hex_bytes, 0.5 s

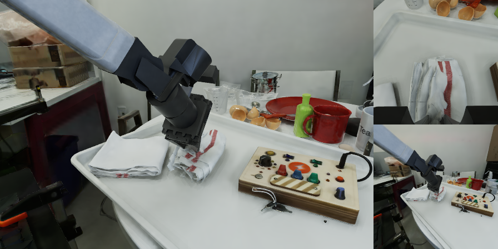R -4 266 487, 29 68 67, 89 6 -46, 21. Camera 324, -2 39 92, 100 5 0

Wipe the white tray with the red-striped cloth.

46099241E9F7803672FFF
